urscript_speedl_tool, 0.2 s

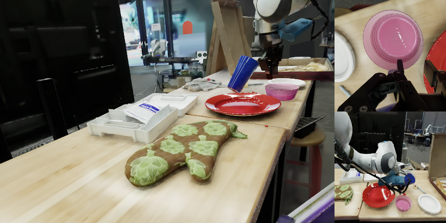R 382 165 808, 20 96 18, -75 27 -61, 36. Camera 270, -3 32 95, 100 9 0

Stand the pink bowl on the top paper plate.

speedl(in_tool([0.002, 0.014, 0.009, -0.04, 0.00, 0.00]), a=5)
rq_move(150)
